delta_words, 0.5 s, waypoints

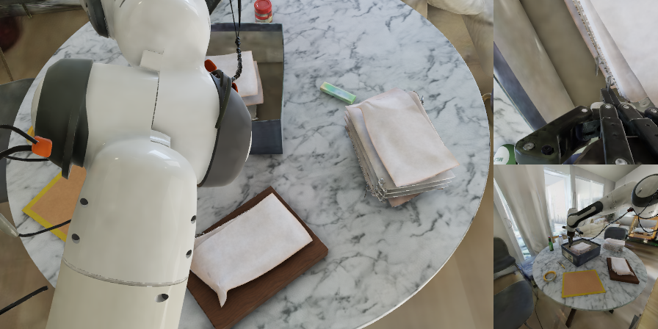R -228 764 807, -9 99 10, -46 5 -89, 1. Camera 869, -7 83 55, 100 9 0

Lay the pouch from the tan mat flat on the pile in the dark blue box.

R right 5 down 15 away 5 cw 1 tipright 1 close 1
